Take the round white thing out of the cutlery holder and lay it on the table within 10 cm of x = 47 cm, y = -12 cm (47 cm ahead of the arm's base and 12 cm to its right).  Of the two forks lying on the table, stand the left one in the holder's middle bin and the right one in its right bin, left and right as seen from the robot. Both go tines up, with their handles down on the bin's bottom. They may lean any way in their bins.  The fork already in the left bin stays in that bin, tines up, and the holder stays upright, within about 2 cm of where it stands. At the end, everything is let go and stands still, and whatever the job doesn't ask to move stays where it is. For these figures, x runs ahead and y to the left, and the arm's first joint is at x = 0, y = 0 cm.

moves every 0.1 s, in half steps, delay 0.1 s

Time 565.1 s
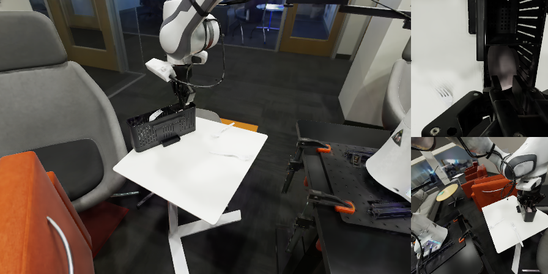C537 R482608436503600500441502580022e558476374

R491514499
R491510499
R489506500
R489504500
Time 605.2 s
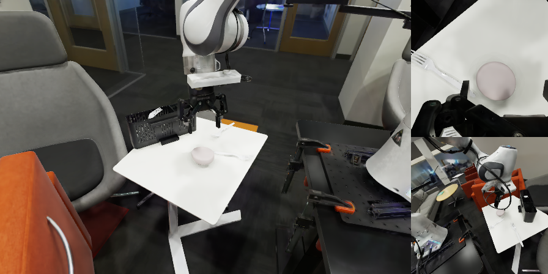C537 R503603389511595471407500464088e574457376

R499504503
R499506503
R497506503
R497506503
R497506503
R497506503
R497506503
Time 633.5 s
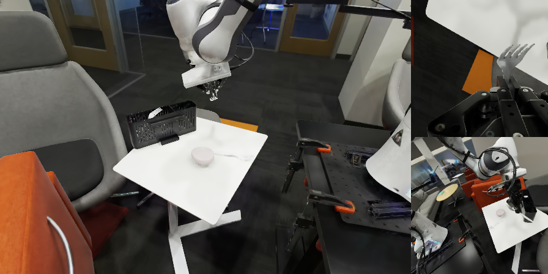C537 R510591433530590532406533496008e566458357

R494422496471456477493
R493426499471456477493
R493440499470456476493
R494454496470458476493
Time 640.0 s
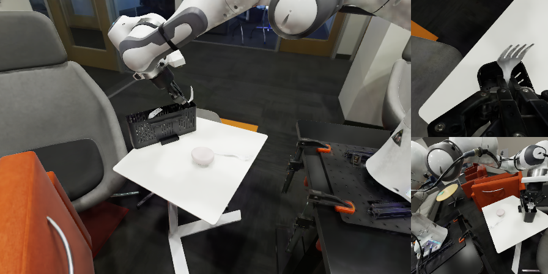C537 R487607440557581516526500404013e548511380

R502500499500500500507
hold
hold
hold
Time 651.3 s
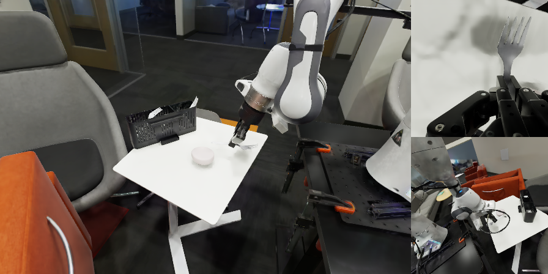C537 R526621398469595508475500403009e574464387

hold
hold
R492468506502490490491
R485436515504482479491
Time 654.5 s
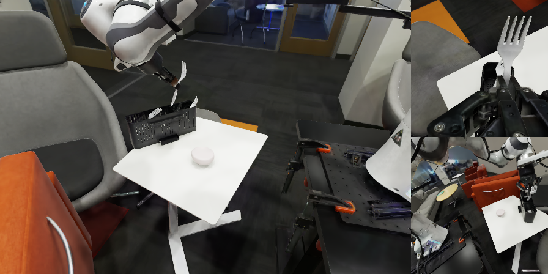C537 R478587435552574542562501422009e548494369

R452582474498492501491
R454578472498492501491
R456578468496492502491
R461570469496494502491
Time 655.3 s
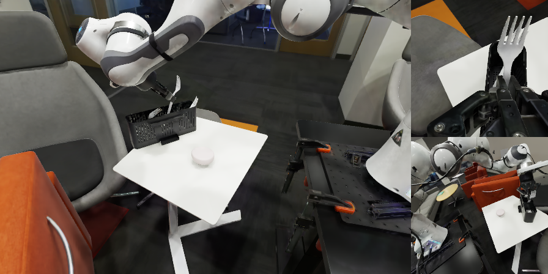C537 R473598434553573544563502422009e545510369

R470560465494492500491
R470560465492492501491
R472556464492492501491
R475552465493492503491
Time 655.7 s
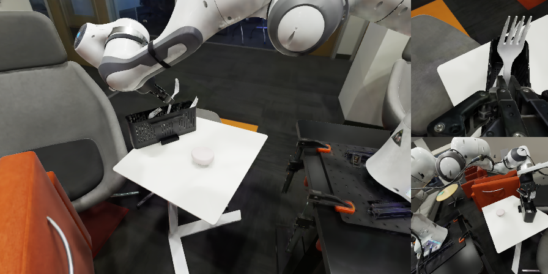C537 R472600434553572544562502422009e544516369

R477548466493492503491
R478544468493492503491e500548489
R478542468493492503491e500546489
R479540470493492503491e501546491
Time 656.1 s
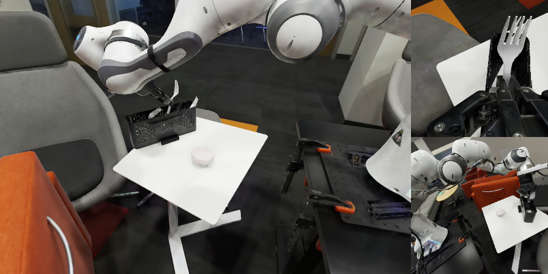C537 R472602433553573544563502422009e544519369

R483534479496494502491e501544491
R488526492e501538493
R491514499
R494504500
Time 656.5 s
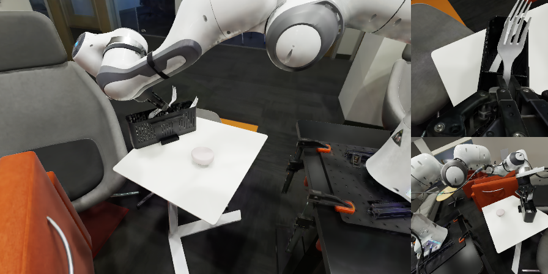C537 R470606430552574543564500423009e544523368

R493498499
R496496495
R500496496
R504498498
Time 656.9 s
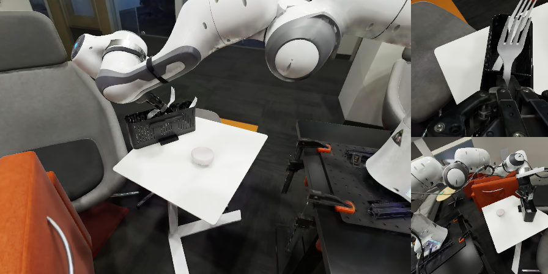C537 R469607430550574544565501424009e545526368

R506498500
R506498500e499488503
R506498500e499486503
R504498500
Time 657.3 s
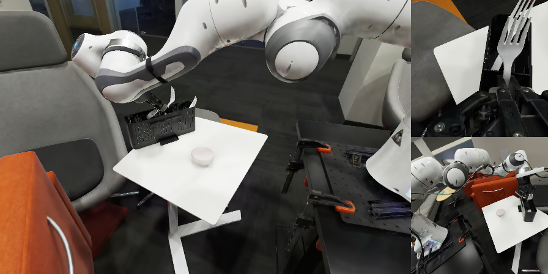C537 R469607429550575544565501424009e545526368

R504498500
R504498500
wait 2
R503498501500500500516
R503498501500500500516
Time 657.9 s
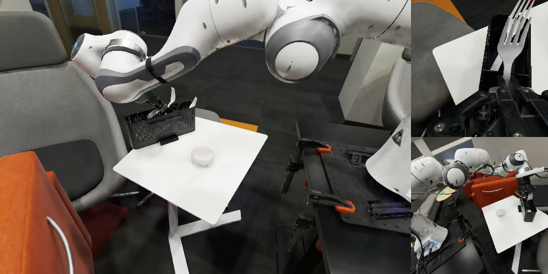C537 R469607429551574544565500424009e545526368

R501498502500500500516e498490501
R498496501499500503506e499490503
hold
Re501496502
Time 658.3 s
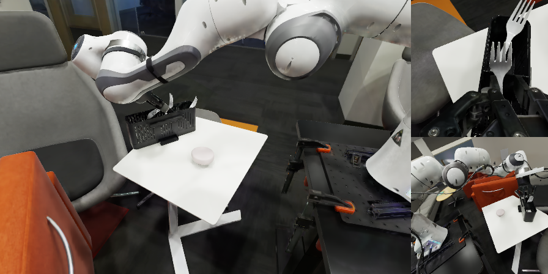C537 R470606429551574544565500424025e545524368

Re500504500
Re501512497
R497504503e500520496
R500504504e500524496
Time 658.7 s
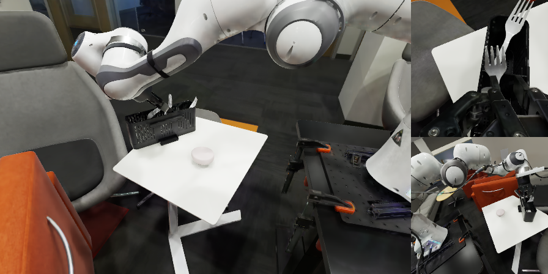C537 R469606429551575543565500424025e544521368

R500504504e500526496
R490482496e501542493
R479460487e502546488
R476426473498504501535e498528484
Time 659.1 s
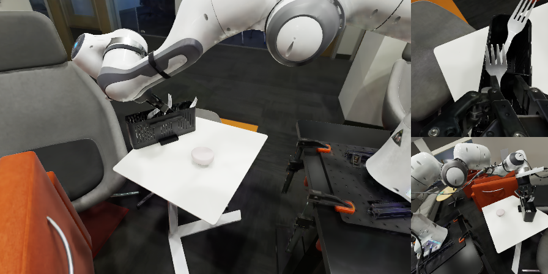C537 R468605429550574545567501426025e544521368

R480406467495508504535
R495420483493512505532
R514440488490510506522
R527460491491508504512e505356481
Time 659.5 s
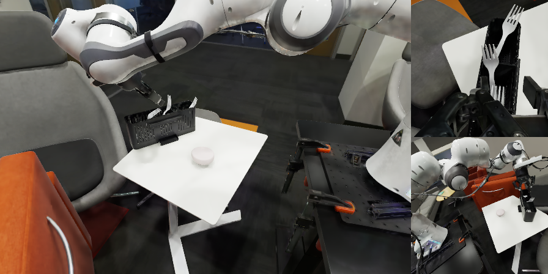C537 R462593423547577544567502426052e544520366

R541450483484504513500e525282483
R557448481479506517500e546230490
R590452486474512520500e570184508
R608478505474514515500e573182530
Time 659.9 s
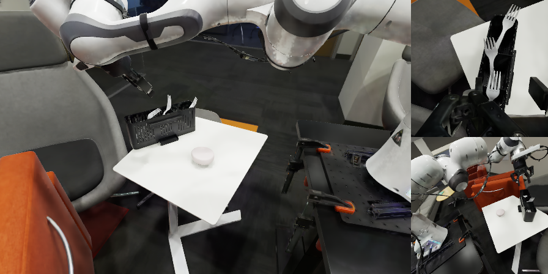C537 R456581417540580544570504429060e543519360

R615502515477516512500e576186548
R614524518480512508500e579196565
R610538515483510507500e581206575
R608544514487506505500e581214581
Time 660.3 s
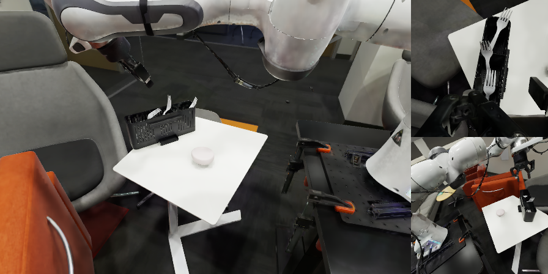C537 R456574416539584538567502426060e542516354

R603542513489506505500e581216581
R594532517492504508500e581214585
R582512524495506515500e581204590
R569492530497506519500e582192598
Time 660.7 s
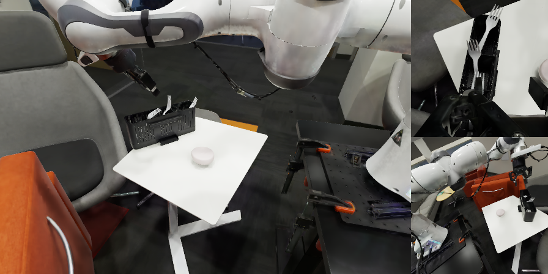C537 R462582414545582535566495425060e542519352

R558476530498504522500e581184605
R549472525498504522500e582180609
R544476518498502522500e581180611
R541480511498500522500e581180611
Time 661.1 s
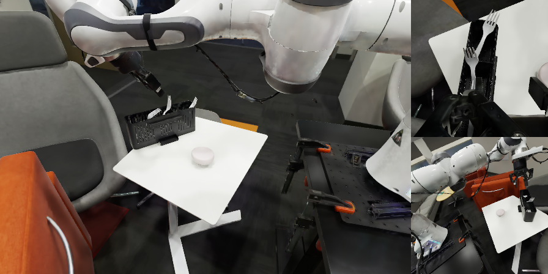C537 R464582417546582533564494424060e542520351

R540484507498498522500e581182611
R541490505498498520500e583184611
R539494501498496520500e583186611
R539498499498496520500e583186611
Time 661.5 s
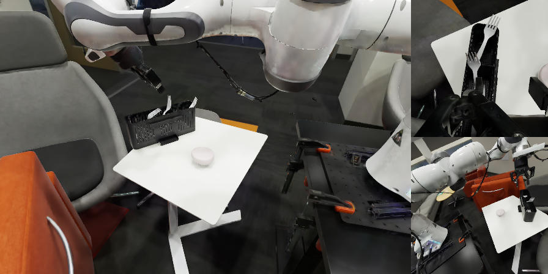C537 R465580418546583532563495423060e542519351

R537500495498496520500e583186611
R536500494497494519500e583186611
R533502491497494519500e583186611
R533502491497494519500e583186611
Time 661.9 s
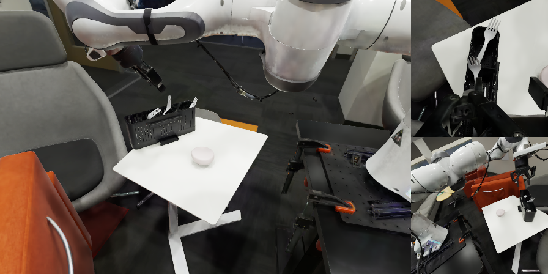C537 R465579419546583532563496422060e542519351

R533502491497494519500e583186611
R534500492498494520500e583186611
R535500496500494520500e583186611
R536498498500494520500e583186611
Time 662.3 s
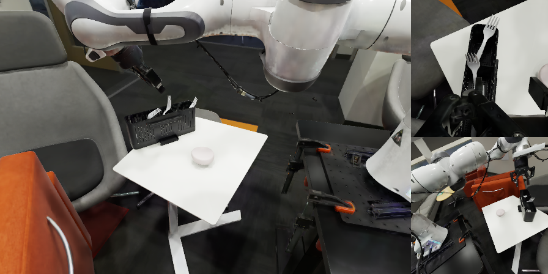C537 R465580418546583532563495423060e542519351

R537498500500496520500e583186611
R539498501498496520500e583186611
R500500500500500500500
hold
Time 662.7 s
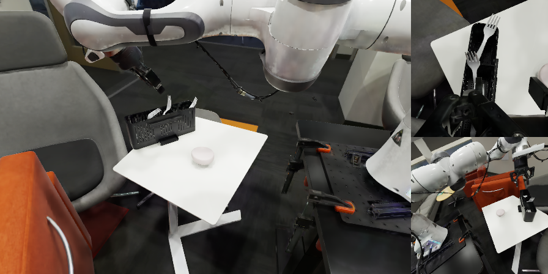C537 R465580418546583533563495423060e542519351

hold
hold
hold
hold
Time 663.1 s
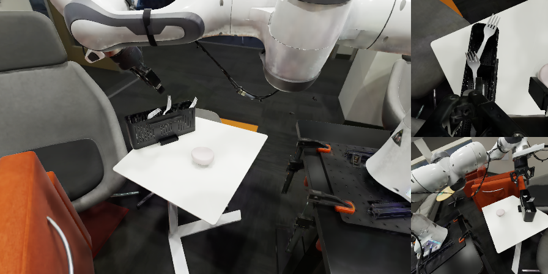C537 R465580418546583533563495423060e542519351

hold
hold
hold
hold
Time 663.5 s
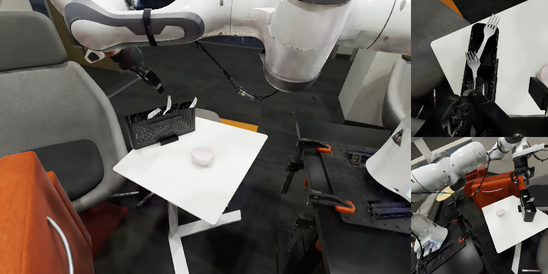C537 R465580418546583533563495423060e542519351

hold
hold
hold
hold
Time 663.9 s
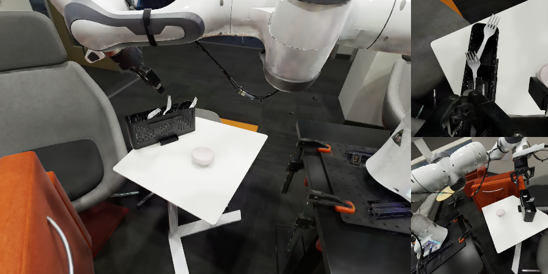C537 R465580418546583533563495423060e542519351

done
